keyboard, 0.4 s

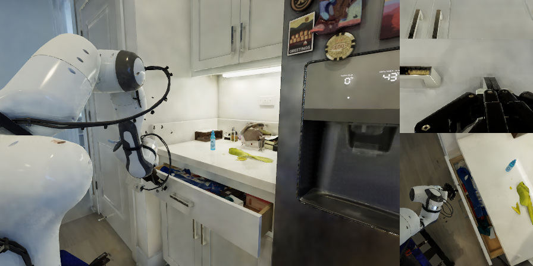R -189 439 954, 45 77 46, -72 1 70, 1. Camera 293, 0 16 99, 100 0 0

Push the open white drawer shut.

> d28 r1 w28
